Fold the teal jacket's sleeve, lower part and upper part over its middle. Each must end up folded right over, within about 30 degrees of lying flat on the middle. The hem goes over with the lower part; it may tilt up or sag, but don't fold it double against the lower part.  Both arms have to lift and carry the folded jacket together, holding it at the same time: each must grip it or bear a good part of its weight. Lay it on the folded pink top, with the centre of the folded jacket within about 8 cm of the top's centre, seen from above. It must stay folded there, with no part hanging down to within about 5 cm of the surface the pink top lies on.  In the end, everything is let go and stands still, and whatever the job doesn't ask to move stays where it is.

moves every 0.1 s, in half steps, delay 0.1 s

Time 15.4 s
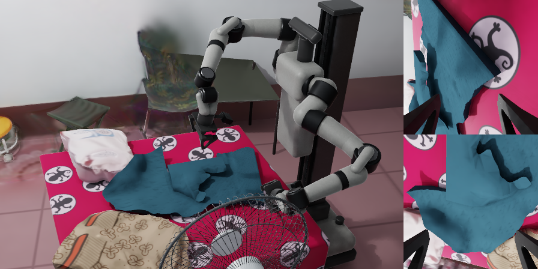C534 R503758618481597515538521410090e533678690 L563800589471560574536579450059e643745574

R551518448472492471500e466552517
R554512445469494467500e465560521
R553502443464496465500e466570524
R548494445460496464500e466578528
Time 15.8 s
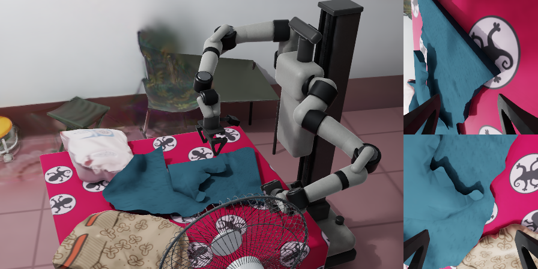C534 R514759606501600492544493410090e527688693 L563800589471560574536579450059e643745574

R536482449458498463500e469586531
R523472455455502465500e475594533
R507466462453506466500e482600538
R489464477451510465500e489606543
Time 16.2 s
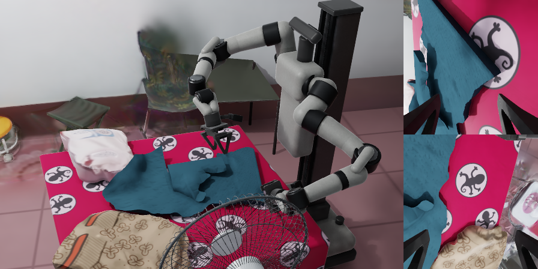C534 R521752594525589461538454420090e521705700 L563800589471560574536579450059e643745574

R467466492450516467500e498612546
R448472509452520470500e507616550
R433480527455524473500e520616550
R422494546456528475500e532616552
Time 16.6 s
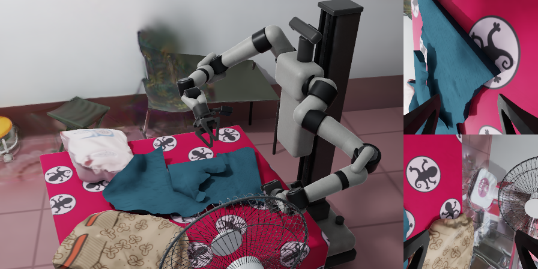C534 R513741592535561429516421441090e521726709 L563800589471560574536579450059e643745574

R412510566459532479500e544614554
R410532584466536481500e556610557
R412548600471538485500e567604554
R423564612474538489500e578596554
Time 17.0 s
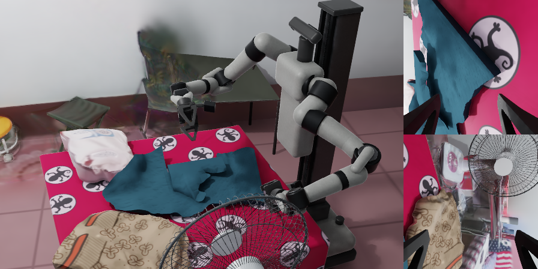C534 R494740606521532408494406466090e530748719 L563800589471560574536579450059e643745574

R434578623480538491500e587588553
R451590629488538493500e594576551
R469596631493536495500e600566552
R489600630499534497500e604554549
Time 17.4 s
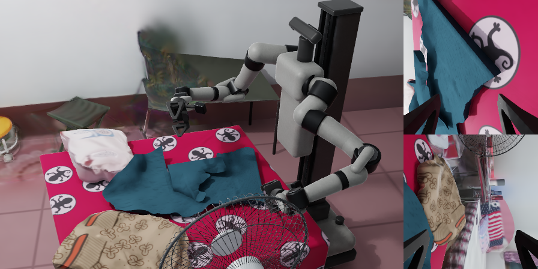C534 R480752632495517402484403484090e547764730 L563800589471560574536579450059e643745574

R505600627505530498500e605542545
R520596620509526499500e604530542
R531590614513524500500e603520540
R544584601515520501500e600510536
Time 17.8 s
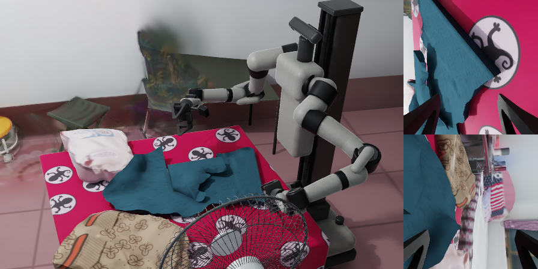C534 R480769658473520406482403485090e567772739 L563800589471560574536579450059e643745574

R552578591517516500500e595502532
R556570580517512500500e587496530
R558562568517508500500e580490527
R558554557517506500500e571486522
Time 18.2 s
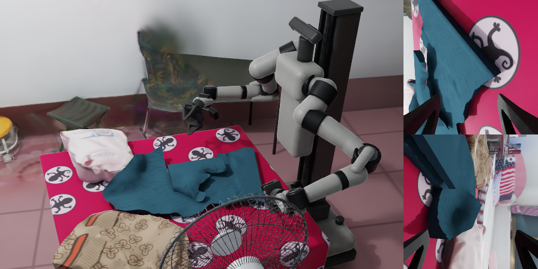C534 R489781677462528412482404477090e585772746 L563800589471560574536579450059e643745574

R554544550517504500500e563484519
R551538540515502499500e554484515
R544532531513500498500e544484514
R537526522510500497500e535486510
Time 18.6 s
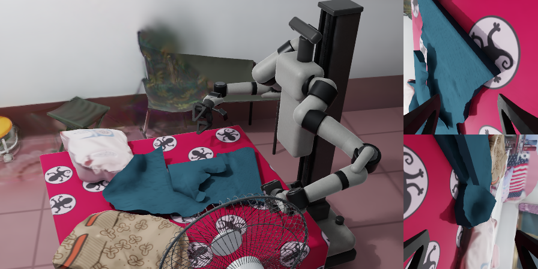C534 R498788686459537416482407468090e596769749 L563800589471560574536579450059e643745574

R526518516507500498500e525490507
R517514511e516494504
R509510505e508498501
R506506502
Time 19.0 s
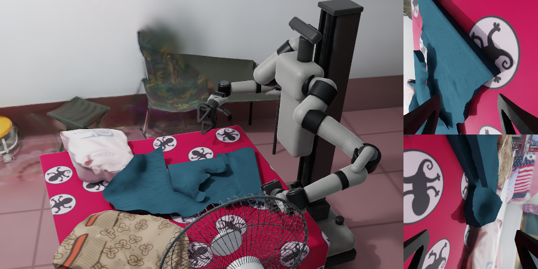C534 R502791689460540418481408465090e601768751 L563800589471560574536579450059e643745574

R504504501
R503504503
R501506503
R501506503
R501504503
